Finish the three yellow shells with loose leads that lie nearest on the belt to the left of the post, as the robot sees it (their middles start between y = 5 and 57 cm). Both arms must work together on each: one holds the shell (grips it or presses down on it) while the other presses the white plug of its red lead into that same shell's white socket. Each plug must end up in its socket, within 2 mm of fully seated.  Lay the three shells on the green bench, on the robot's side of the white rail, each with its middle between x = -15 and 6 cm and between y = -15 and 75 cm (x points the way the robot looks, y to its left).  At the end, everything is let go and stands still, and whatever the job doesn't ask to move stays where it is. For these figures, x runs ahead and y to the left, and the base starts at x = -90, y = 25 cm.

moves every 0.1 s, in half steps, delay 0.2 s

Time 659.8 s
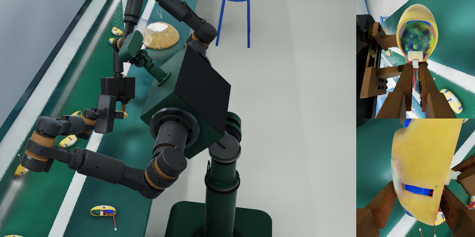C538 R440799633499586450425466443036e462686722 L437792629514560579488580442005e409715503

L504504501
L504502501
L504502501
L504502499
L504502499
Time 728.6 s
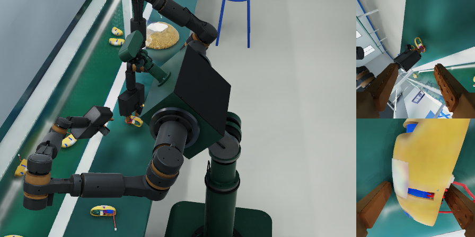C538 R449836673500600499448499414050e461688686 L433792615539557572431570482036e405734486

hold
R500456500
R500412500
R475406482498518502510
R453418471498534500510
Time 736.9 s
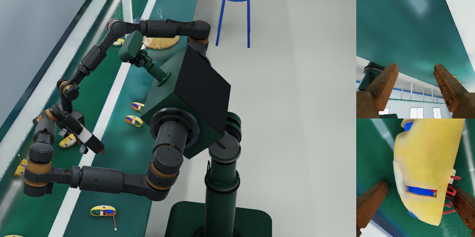C538 R387838640500600498419501558057e441721673 L426812597539587530437502577036e402735499

R500502500500500500487
R500502500500500500487
R500500500500500500487
R500500500500500500487
R500500500500500500487
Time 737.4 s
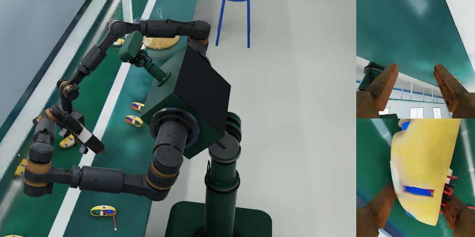C538 R387838640500600499418501558036e441721673 L426812597539587530437502577036e402735499

R500500500500500500494
R500502500500500500494
R500502500500500500494
R500500500500500500504
hold
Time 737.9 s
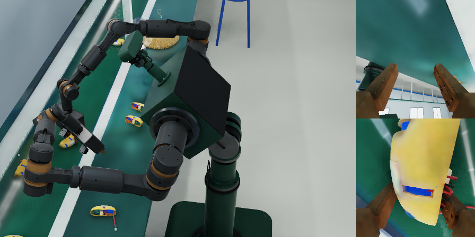C538 R387838640500600499418501558036e441720673 L426812597539587530437502577036e402735499

hold
R502458500
R502412500
R517408495500484500500
R537426492500466502500
R549432488500462500500
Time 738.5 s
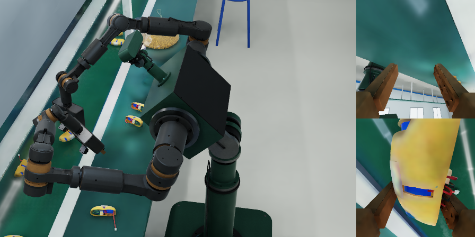C538 R389827640500600499417501556036e444714674 L426812597539587530437502577036e402735499

R549430490500462500500
R547432490500462500500
R547432490500462500500e530448534
R527460494498480500500e515470528
R508488497
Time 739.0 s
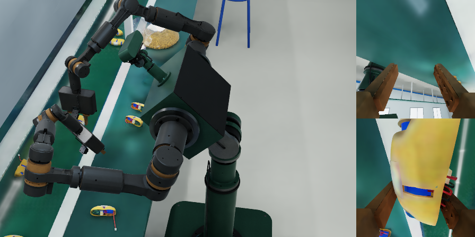C538 R401809637500600500403501523036e452698677 L426812597539587530437502577036e402735499

hold
hold
hold
hold
R504504501500496500500e499500504
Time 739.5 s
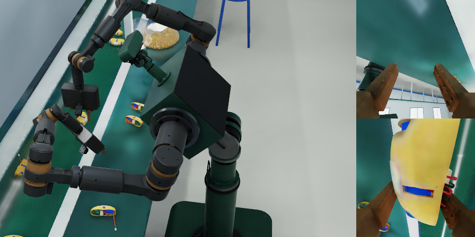C538 R404806636500600499402501518036e454695680 L426812597539587530437502577036e402735499

R513514506496484499500e495498519
R530524509491468497500e489498542
R546530511487454496500e484500563
R563530502479444497500e482502578
R578522494474436500500e484502590
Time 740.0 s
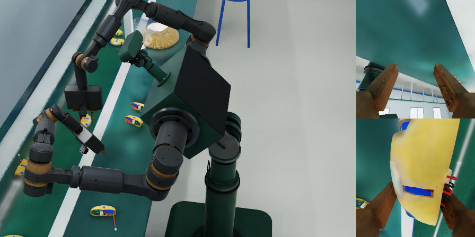C538 R408809638502600495400502500036e453695686 L426812597539587530437502577036e402735499

R591510483468432501500e487506595
R597498474464432504500e491510595
R598484468461434510500e497512592
R594470467461440512500e501512585
R582464471465452512500e503512570
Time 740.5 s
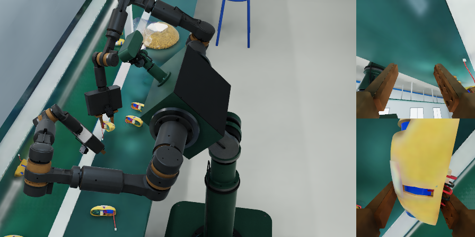C538 R430812633509595470420489441036e449696709 L426812597539587530437502577036e402735499

R563468476471466509500e504510552
R539478488483480505500e503506532
R514492496494492503500e502502512
hold
hold
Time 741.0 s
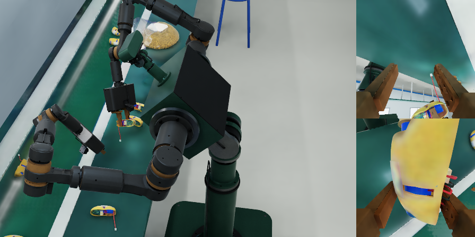C538 R446805627514587452445466423036e450698723 L426812597539587530437502577036e402735499

hold
hold
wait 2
L505504515e498502514
L517516554e497504555
L535530594e497510598
